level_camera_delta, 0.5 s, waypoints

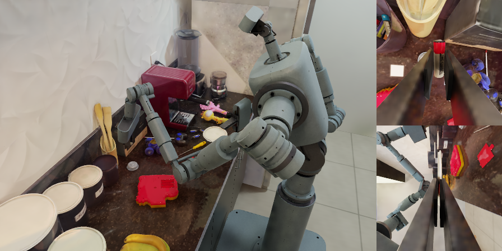R 167 788 1138, -73 8 -68, 5 100 6, 2. L -273 809 1052, -20 94 27, 26 -22 94, 13. Camera 948, 0 56 83, 100 0 0

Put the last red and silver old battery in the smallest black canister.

R500500500500500500498 L430499396495494511487
